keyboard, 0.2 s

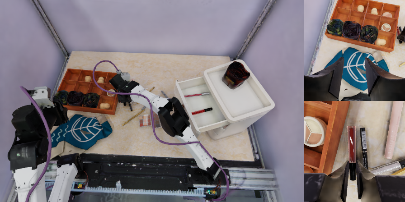R -156 874 509, -22 83 51, 97 14 19, 13. L -374 633 319, -12 43 90, 99 0 13, 40. Camera 894, 1 87 50, 100 -1 0

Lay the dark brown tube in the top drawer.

R> d7 r11 s7 k1 l1 x13 L> x1
